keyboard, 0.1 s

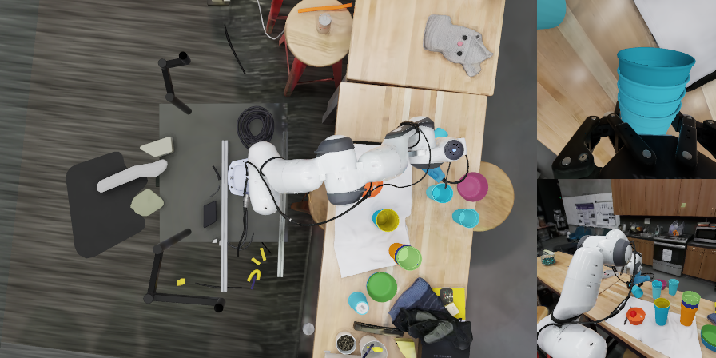R 603 1989 125, 5 100 8, -78 -1 62, 70. Camera 2015, -2 100 0, 100 2 0

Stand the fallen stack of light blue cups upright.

> x41
